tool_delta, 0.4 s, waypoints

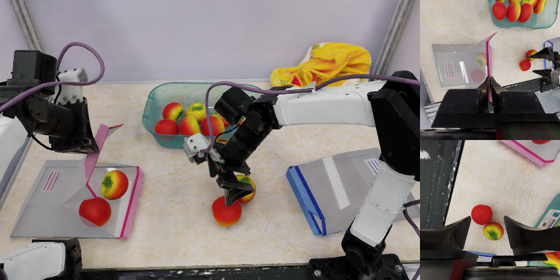R 21 651 520, -57 79 -22, -39 -3 92, 85. L -248 527 527, 24 75 61, 97 -24 -8, 4. Camera 750, 0 69 72, 100 0 0

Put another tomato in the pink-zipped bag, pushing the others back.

R470481491508485496501 L501500500499500500496
